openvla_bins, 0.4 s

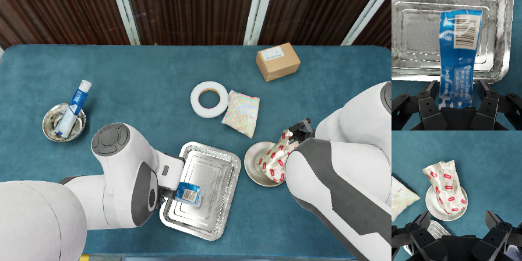R 255 64 682, -5 31 95, 49 84 -25, 85. L -83 153 779, 19 42 89, -26 89 -37, 61. Camera 831, -1 -37 -93

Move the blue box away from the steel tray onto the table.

128 128 128 128 128 128 255 128 127 127 129 127 128 3
